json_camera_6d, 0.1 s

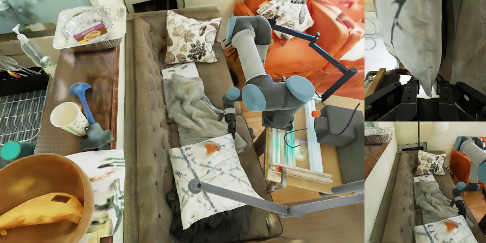R 328 102 1202, 3 93 -36, 0 36 93, 20. Camera 1199, 0 -49 -87
{"arm": {"position": [0.328, 0.102, 1.202], "rotation": [-0.999, 0.030, -0.013, -0.001, 0.361, 0.933], "gripper": 0.020}}

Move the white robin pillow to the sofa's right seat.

{"arm": {"position": [0.325, 0.097, 1.195], "rotation": [-1.000, 0.016, -0.005, 0.001, 0.361, 0.932], "gripper": 0.000}}
